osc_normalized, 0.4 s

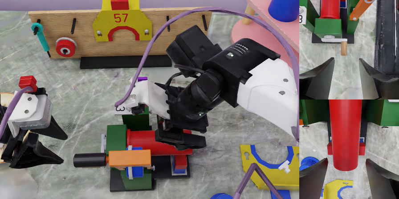R 257 -62 152, -3 46 -89, 100 6 0, 68. L 197 161 211, -1 -83 -55, -100 -3 6, 46. Camera 5 -10 706, 51 1 -86, 1 -100 -1

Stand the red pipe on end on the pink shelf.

[0.004, -0.002, 0.001, 0.000, 0.000, 0.000, -0.59, 0.064, -0.001, -0.266, -0.042, 0.169, 0.014, -0.04]
